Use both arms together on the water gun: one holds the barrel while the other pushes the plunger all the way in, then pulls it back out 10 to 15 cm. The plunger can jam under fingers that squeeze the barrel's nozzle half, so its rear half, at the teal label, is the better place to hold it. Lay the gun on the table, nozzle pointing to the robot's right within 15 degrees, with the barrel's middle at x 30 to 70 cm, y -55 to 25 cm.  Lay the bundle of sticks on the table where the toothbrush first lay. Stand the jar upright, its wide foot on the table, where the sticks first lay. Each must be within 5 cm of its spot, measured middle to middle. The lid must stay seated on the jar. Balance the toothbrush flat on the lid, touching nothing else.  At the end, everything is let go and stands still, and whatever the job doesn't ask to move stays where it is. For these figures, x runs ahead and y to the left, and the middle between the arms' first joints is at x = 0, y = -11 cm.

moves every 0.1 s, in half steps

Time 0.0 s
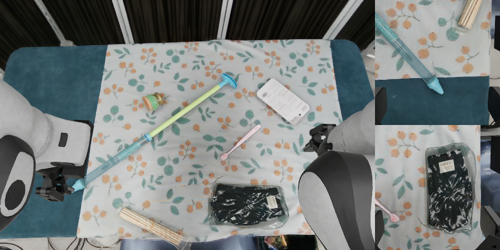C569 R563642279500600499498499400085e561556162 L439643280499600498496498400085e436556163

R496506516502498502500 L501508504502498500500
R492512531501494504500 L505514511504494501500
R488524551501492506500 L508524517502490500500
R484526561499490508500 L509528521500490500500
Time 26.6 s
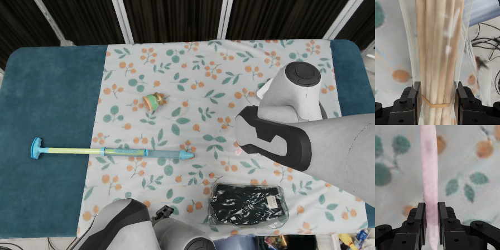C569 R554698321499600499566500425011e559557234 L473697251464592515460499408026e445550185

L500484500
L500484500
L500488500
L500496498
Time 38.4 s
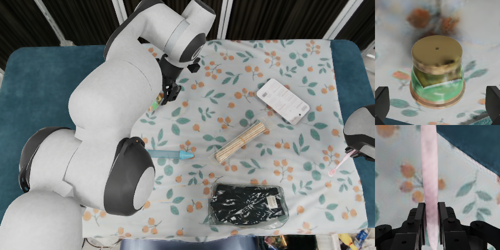C569 R620693304499600499566500425011e575555227 L469704355453582466558499418081e459608273

L485544492
L491530493
L491524493
L493514495
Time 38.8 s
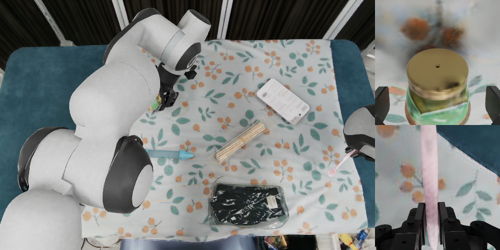C569 R620693304499600499566500425011e575555227 L467710353454582466558499419081e458609274

L494510497
L498504500502500500460
L500502502502500500460
L500502500500500500460
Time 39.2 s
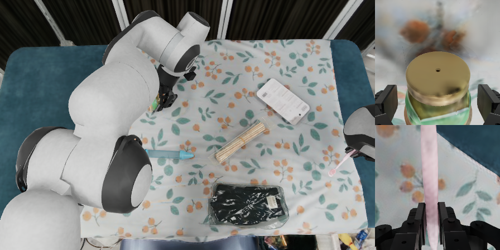C569 R620693304499600499566500425011e575555227 L467711353454582467558500419063e457608273

L498502500500498500460
L498502500500498500460
L498502500500500500460
L499476496502500496460
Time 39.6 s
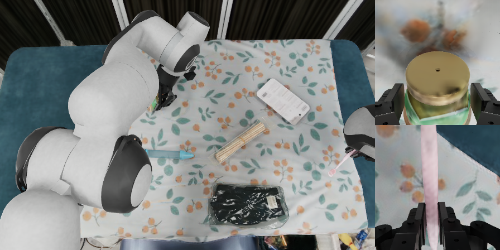C569 R620693304499600499566500425011e575555227 L467711353454582467558500419055e457606273

L499450492505500495460
L502420472512500483490
L504412454518500472490
L499452460512498481490
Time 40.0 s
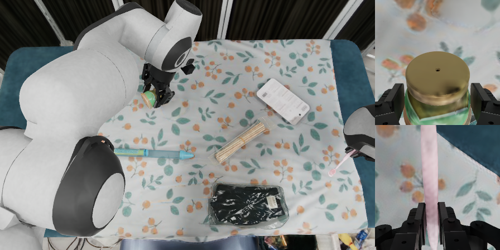C569 R620693304499600499566500425011e575555227 L467695348465590474558500419055e451587266

L492490483503498494490
L507520507
L507512505
L498490502
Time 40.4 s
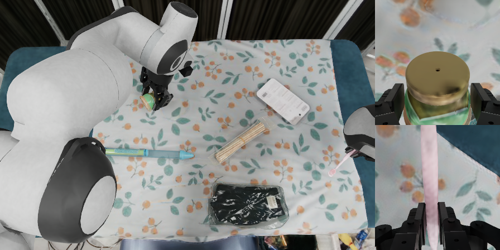C569 R620693304499600499566500425011e575555227 L468696347466591475559499419055e450584264

L498490502
hold
L502506500
hold
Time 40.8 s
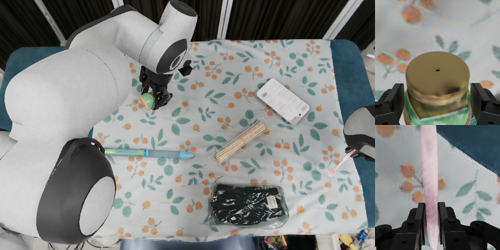C569 R620693304499600499566500425011e575555227 L467696347466590474558499419055e449583263

hold
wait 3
L500500484505508495490
L502502470509514489490
L501502448512522481490
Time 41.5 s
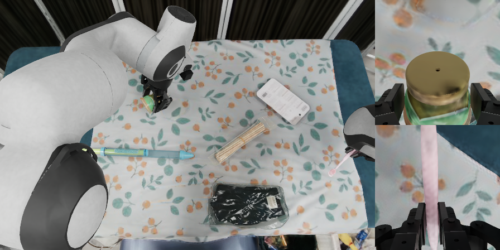C569 R620693304499600499566500425011e575555227 L468696344469593480552499415055e448578259

L498502439513526477490
L500504437513526475490
L502504434513528473490
L504502436511528473490
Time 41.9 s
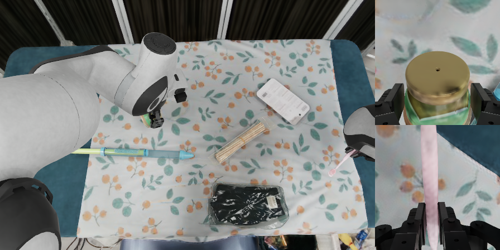C569 R620693304499600499566500425011e575555227 L469697332484599494534500406055e442565247

L502502436509526473490
L502500436505526472490
L504500436506528470490
R485500494 L504498436505528472490
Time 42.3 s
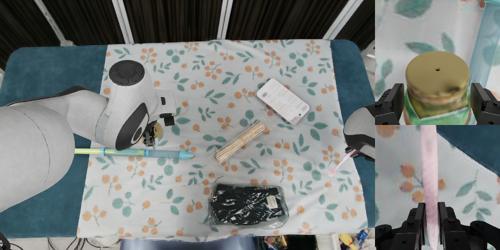C569 R620693303499600499566500425011e574555227 L470697319503600500514499401055e438558236

R469500490 L504498436505526472490
R446498481 L506498436502528472490
R436496478 L506498438500528470490
R435496476 L502498438500526472490
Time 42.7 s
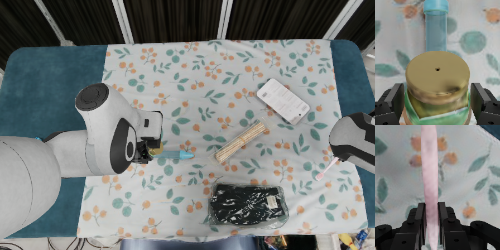C569 R609693300498600499567500425011e572553223 L471697306524597498493499400055e436554229

R438498478 L504496438500526472490
R438498478 L504496436497528473490
R439498476 L504496438495528473490
R437496476 L502498438493526473490
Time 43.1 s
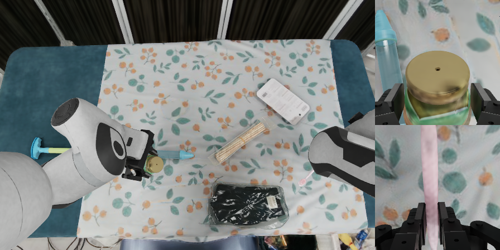C569 R596693296498600499567500425011e568551217 L473697293541590488472500404055e437553224

R439496476 L500498437491526473490
R436498478 L500498437491528475490
R436498478 L500498439489528476490
R436498478 L500500437487526476490
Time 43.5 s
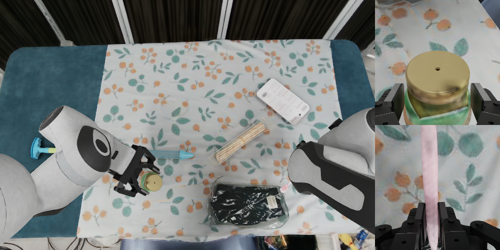C569 R582693291499600499567500425011e565550211 L474696280554579472453500412055e434553224

R438498478 L500502437487526476490
R438498478 L498502439487528478490
R437498476 L500502439484528480490
R437498476 L499508441482528480490
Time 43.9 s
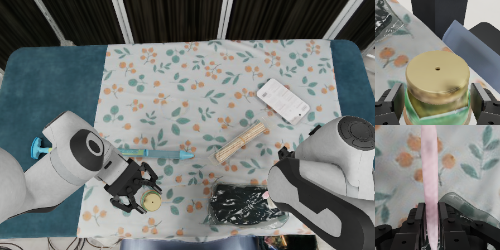C569 R569693287499600499567500425011e562549205 L474696266558566452436500423055e428556230

R436498478 L497516443482526480490
R436498480 L496528449480526481490
R436498478 L498536455480528481490
R437498476 L497544473484524486490
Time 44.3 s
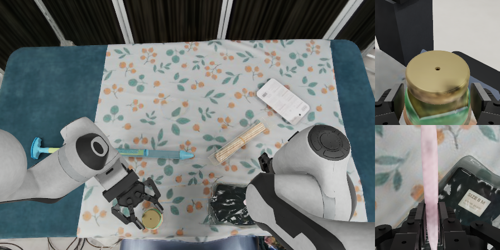C569 R555692283499600499567500425011e560548201 L474702256555549433423501437055e419565243

R437498476 L498546486487518490490
R436498478 L497536496492510497490
R436498478 L498530498
R438498478 L498522500
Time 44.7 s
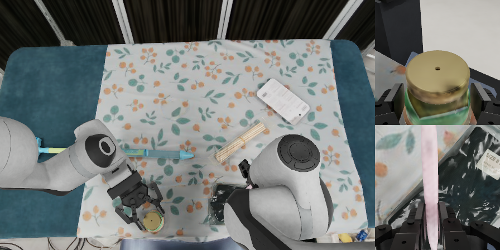C569 R542692278499600499567500425011e558548198 L474709255553544427419500441055e414574253

R438498478 L498516498
R436498478 L498512500
R437498476 L498508500
R437498476 L498506498500500500530
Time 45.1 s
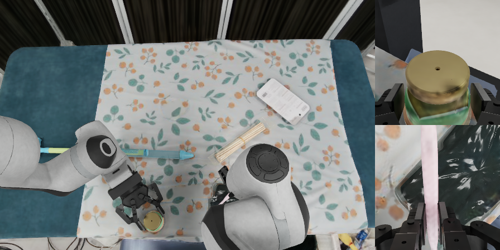C569 R529692274499600499567500425011e556548196 L474711255553544427419500441055e414575254

R438498478 L500504498502500500530
R438498480 L500502498502500500530
R438498480 L500500498500502500522
R446500481 L496490503500502500513
